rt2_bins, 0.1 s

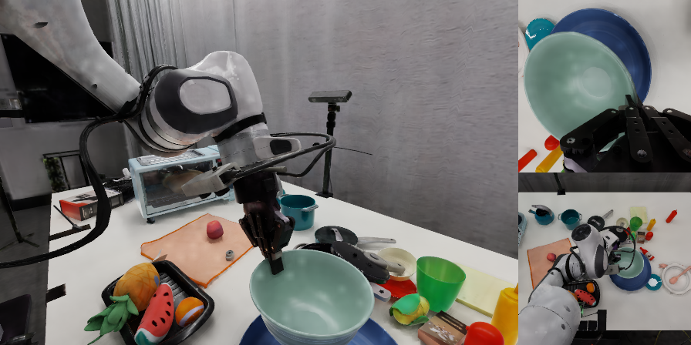R 580 -216 139, -1 -32 -95, 1 95 -32, 4. Camera 352 -493 408, 57 77 -29, 79 -61 -5

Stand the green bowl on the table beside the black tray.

0 123 136 137 126 128 128 255
